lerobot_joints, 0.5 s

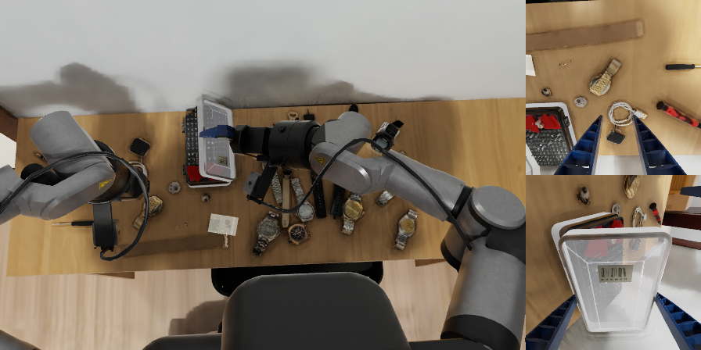R joints -56 -41 62 -86 93 -30 -44, 445 78 81, 25 77 -59, 0 61 79, 93. L joints -79 81 -82 -115 -91 -69 37, 340 266 102, 0 0 -100, 0 100 0, 36. Camera 132 8 1050, 23 -1 -97, -5 -100 0
{"right_j1.pos": -56.2, "right_j2.pos": -40.9, "right_j3.pos": 61.9, "right_j4.pos": -86.4, "right_j5.pos": 93.4, "right_j6.pos": -30.2, "right_j7.pos": -43.8, "right_grip.pos": 92, "left_j1.pos": -79.0, "left_j2.pos": 80.8, "left_j3.pos": -82.0, "left_j4.pos": -114.7, "left_j5.pos": -90.9, "left_j6.pos": -68.9, "left_j7.pos": 36.8, "left_grip.pos": 36}

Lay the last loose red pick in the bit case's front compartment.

{"right_j1.pos": -73.5, "right_j2.pos": -32.3, "right_j3.pos": 71.8, "right_j4.pos": -85.4, "right_j5.pos": 115.0, "right_j6.pos": -49.6, "right_j7.pos": -15.4, "right_grip.pos": 82, "left_j1.pos": -79.0, "left_j2.pos": 80.8, "left_j3.pos": -82.1, "left_j4.pos": -114.7, "left_j5.pos": -90.9, "left_j6.pos": -68.9, "left_j7.pos": 36.8, "left_grip.pos": 36}
